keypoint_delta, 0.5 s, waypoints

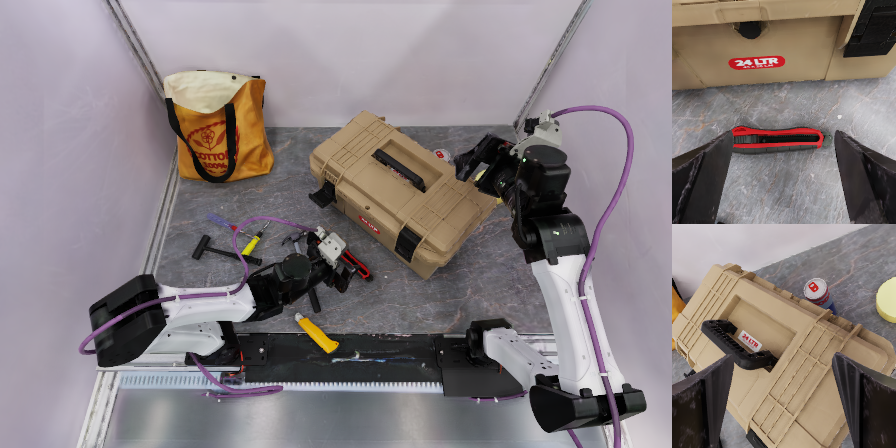R 271 601 469, -6 32 95, 92 40 -7, 82. L -2 819 370, 70 25 67, 68 3 -73, 80. Camera 954, -2 87 49, 100 3 0

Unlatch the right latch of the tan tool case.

R500500500 L605529470501486510486489509
